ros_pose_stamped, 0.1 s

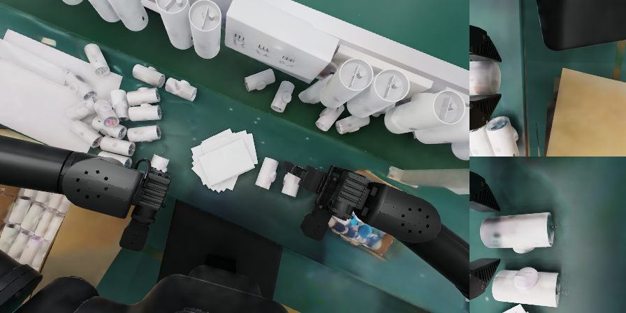R 320 -154 40, 19 15 -97, 14 97 18, 63. L 180 259 87, 3 29 -96, 13 95 29, 43. Camera 264 29 764, 7 2 -100, 23 -97 0
right_pose: {position: {x: 0.3202, y: -0.1539, z: 0.0405}, orientation: {x: 0.078, y: 0.990, z: 0.082, w: 0.090}}
right_gripper: {position: 0.0633}
left_pose: {position: {x: 0.1800, y: 0.2588, z: 0.0872}, orientation: {x: 0.069, y: 0.987, z: 0.147, w: 0.007}}
left_gripper: {position: 0.0435}

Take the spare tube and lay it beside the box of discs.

right_pose: {position: {x: 0.3211, y: -0.1561, z: 0.0517}, orientation: {x: 0.077, y: 0.989, z: 0.082, w: 0.093}}
right_gripper: {position: 0.0645}
left_pose: {position: {x: 0.1851, y: 0.2450, z: 0.0882}, orientation: {x: 0.068, y: 0.989, z: 0.130, w: 0.010}}
left_gripper: {position: 0.0365}
